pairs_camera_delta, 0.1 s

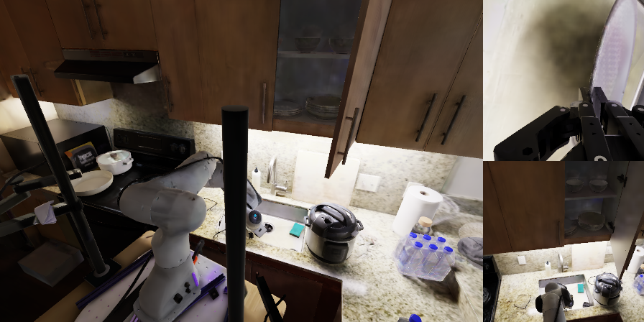R 55 442 1473, -4 45 89, -2 -89 45, 10. Camera 1182, 0 -88 -48

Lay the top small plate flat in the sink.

position x=-3 y=+25 z=-8 rotation rx=-5.7 ry=-0.9 rz=-2.6 grip=-10
